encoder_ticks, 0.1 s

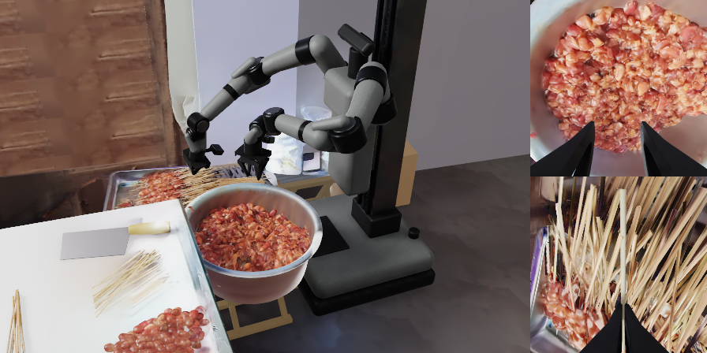R joints -52 38 -65 -63 -108 -60 -18, 459 -342 345, 10 -31 -95, -27 91 -32, 2. L joints -72 45 -77 -127 -15 24 -77, 338 19 537, -1 0 -100, -66 75 0, 37. Camera 825 1505 1601, -28 -78 -56, -94 33 0
1457,2482,1306,1335,815,1364,1843,2,1227,2556,1168,607,1877,2324,1168,37

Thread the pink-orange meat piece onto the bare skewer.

1462,2476,1309,1342,809,1365,1851,0,1228,2550,1166,609,1875,2326,1167,38
